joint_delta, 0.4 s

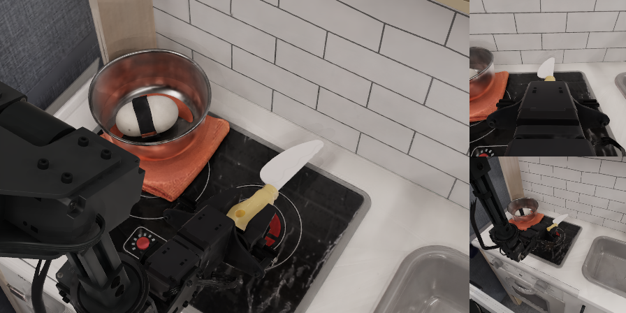R joints 1 25 60 2 -67 1, 322 6 43, 94 -1 -34, -1 -100 -1, 29. Camera 43 -174 616, 47 32 -82, 56 -83 0

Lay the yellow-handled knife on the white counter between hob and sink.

R396432502385566399471
